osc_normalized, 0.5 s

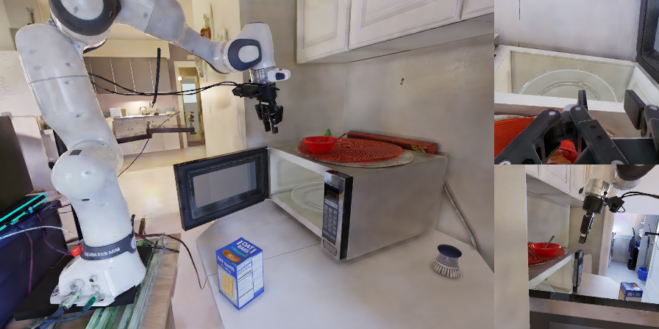R 509 257 416, 16 15 -98, -39 92 7, 43. Camera 287 -615 537, 14 95 -27, 99 -15 -4

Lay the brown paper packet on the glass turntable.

[0.358, 0.008, 0.008, 0.011, -0.061, 0.257, 0.05]
